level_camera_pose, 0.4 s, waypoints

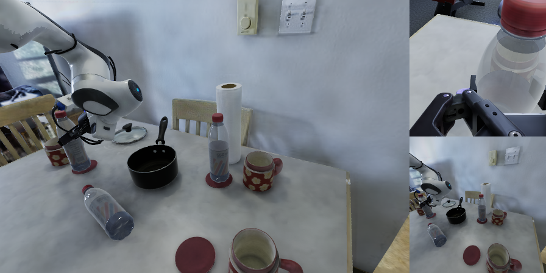R -509 319 629, -86 49 13, 16 3 99, 64. Camera 452, -3 48 88, 100 7 0
R373580407414549513516503599064

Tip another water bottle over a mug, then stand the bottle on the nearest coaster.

R373580408414548516518500598024
